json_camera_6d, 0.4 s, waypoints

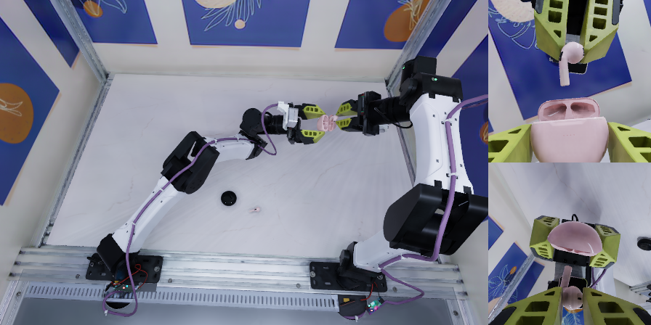R 245 -113 726, -62 1 79, -5 100 -5, 15. L 216 -107 790, 92 3 -40, -12 97 -21, 50. Camera 836, -1 -50 -86
{"right": {"position": [0.245, -0.113, 0.726], "rotation": [0.785, 0.072, 0.615, -0.052, 0.997, -0.051], "gripper": 0.015}, "left": {"position": [0.216, -0.107, 0.790], "rotation": [-0.382, -0.240, -0.893, -0.123, 0.970, -0.208], "gripper": 0.050}}

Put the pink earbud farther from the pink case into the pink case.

{"right": {"position": [0.244, -0.109, 0.727], "rotation": [0.770, 0.114, 0.628, -0.088, 0.993, -0.073], "gripper": 0.011}, "left": {"position": [0.222, -0.107, 0.800], "rotation": [-0.378, -0.272, -0.885, -0.093, 0.962, -0.256], "gripper": 0.045}}
